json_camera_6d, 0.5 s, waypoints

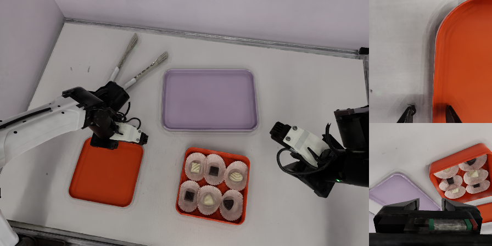R 232 85 546, -32 9 94, -59 76 -27, 33. L -216 52 781, 0 37 93, -17 92 -36, 30. Camera 758, -1 -37 -93
{"right": {"position": [0.232, 0.085, 0.546], "rotation": [0.738, 0.648, 0.188, -0.595, 0.757, -0.272], "gripper": 0.033}, "left": {"position": [-0.216, 0.052, 0.781], "rotation": [0.986, 0.157, -0.063, -0.169, 0.917, -0.362], "gripper": 0.030}}

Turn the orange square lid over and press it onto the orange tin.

{"right": {"position": [0.189, 0.082, 0.511], "rotation": [0.854, 0.448, 0.264, -0.406, 0.892, -0.200], "gripper": 0.060}, "left": {"position": [-0.216, 0.052, 0.780], "rotation": [0.986, 0.155, -0.066, -0.169, 0.917, -0.360], "gripper": 0.000}}
